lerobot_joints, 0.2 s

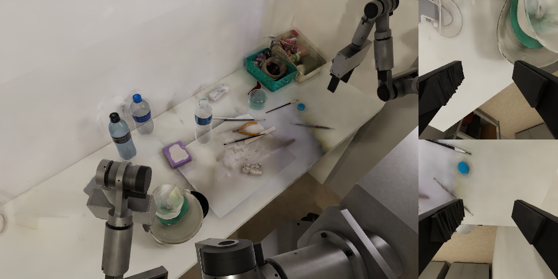R joints 126 -76 -54 -105 12 147 -9, 345 -440 144, -1 2 -100, 3 -100 -2, 72. L joints 54 72 -88 -114 -45 134 -3, 354 446 154, 5 1 -100, -71 -70 -4, 72. Camera -4 467 952, 45 -36 -81, -63 -78 0
{"right_j1.pos": 125.6, "right_j2.pos": -76.4, "right_j3.pos": -53.9, "right_j4.pos": -105.3, "right_j5.pos": 11.6, "right_j6.pos": 146.9, "right_j7.pos": -9.0, "right_grip.pos": 100, "left_j1.pos": 54.3, "left_j2.pos": 72.1, "left_j3.pos": -88.2, "left_j4.pos": -113.6, "left_j5.pos": -45.1, "left_j6.pos": 133.9, "left_j7.pos": -2.8, "left_grip.pos": 100}

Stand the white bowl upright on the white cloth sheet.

{"right_j1.pos": 125.6, "right_j2.pos": -76.4, "right_j3.pos": -53.9, "right_j4.pos": -105.3, "right_j5.pos": 11.6, "right_j6.pos": 146.9, "right_j7.pos": -9.0, "right_grip.pos": 99, "left_j1.pos": 53.1, "left_j2.pos": 71.9, "left_j3.pos": -88.5, "left_j4.pos": -113.7, "left_j5.pos": -46.1, "left_j6.pos": 135.2, "left_j7.pos": -3.5, "left_grip.pos": 100}
